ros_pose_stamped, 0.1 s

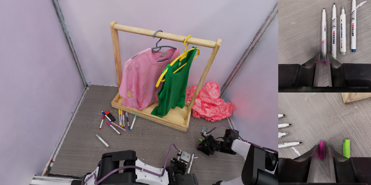R 266 -296 22, 41 65 -64, 84 -54 -1, 24. L 129 -135 21, 69 -31 -65, -41 -91 0, 17. Camera -104 59 864, 68 4 -73, 7 -100 1
right_pose: {position: {x: 0.2657, y: -0.2962, z: 0.0223}, orientation: {x: -0.795, y: -0.434, z: -0.369, w: 0.205}}
right_gripper: {position: 0.0235}
left_pose: {position: {x: 0.1291, y: -0.1355, z: 0.0208}, orientation: {x: 0.888, y: -0.190, z: 0.409, w: 0.090}}
left_gripper: {position: 0.0171}

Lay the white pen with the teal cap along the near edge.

right_pose: {position: {x: 0.2786, y: -0.3023, z: 0.0645}, orientation: {x: -0.769, y: -0.463, z: -0.418, w: 0.140}}
right_gripper: {position: 0.0240}
left_pose: {position: {x: 0.1324, y: -0.1417, z: 0.0744}, orientation: {x: 0.880, y: -0.167, z: 0.422, w: 0.139}}
left_gripper: {position: 0.0180}
